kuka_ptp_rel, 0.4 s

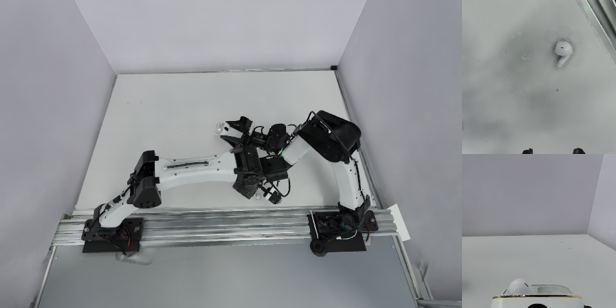R joints 44 124 46 85 -27 -3, 306 0 157, 32 94 11, 94 -33 10, 54. L joints -81 135 128 -77 -14 47, 116 -74 118, 27 -7 -96, -75 61 -25, 27. Camera -197 -12 876, 49 0 -87, -3 -100 -2

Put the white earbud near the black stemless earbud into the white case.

R: GRIP(43.6)
L: PTP_REL {A1 -1.17, A2 3.18, A3 1.41, A4 0.76, A5 0.27, A6 8.07}
L: GRIP(27.6)
